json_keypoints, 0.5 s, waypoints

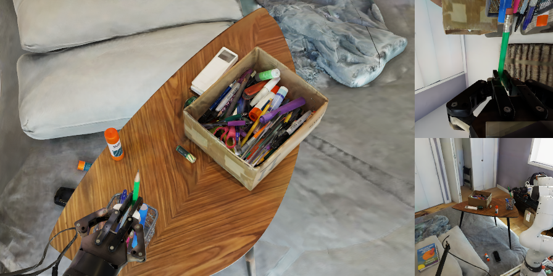R 620 -222 209, 48 87 -8, -88 48 0, 9. Camera 726 -559 1106, 3 45 -89, 100 -6 0
{"arm": {"points": [562.4, -326.5, 219.3, 632.5, -228.6, 209.1, 607.5, -214.8, 209.2]}}

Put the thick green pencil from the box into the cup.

{"arm": {"points": [562.8, -326.7, 184.1, 629.0, -226.6, 174.1, 611.0, -216.8, 174.2]}}
